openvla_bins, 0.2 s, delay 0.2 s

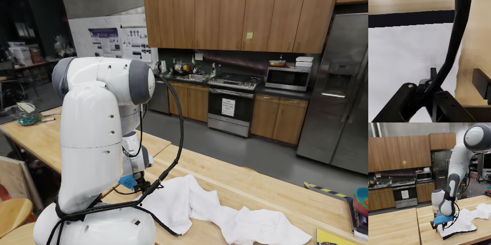R -215 348 943, 5 89 45, -84 -20 50, 52. Camera 742, -4 -90 -44

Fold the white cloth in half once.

128 129 128 128 128 127 150
